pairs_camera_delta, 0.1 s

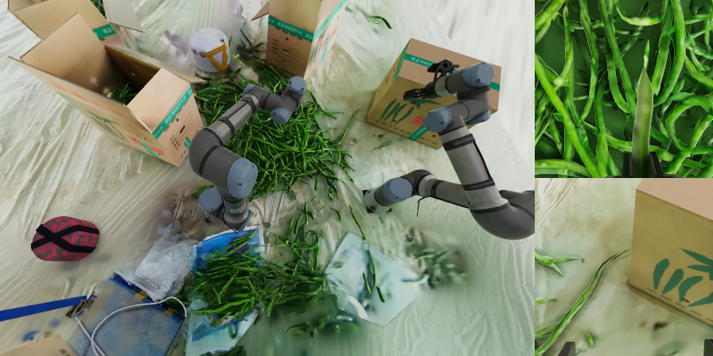R 682 -379 1007, -4 -13 99, 100 -4 4, 88. L 101 -307 1172, -6 22 97, 74 -64 20, 15. Camera 1208, 3 -37 -93

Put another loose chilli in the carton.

L: position x=-93 y=-111 z=-10 rotation rx=+2.3 ry=-5.7 rz=-13.3 grip=-1
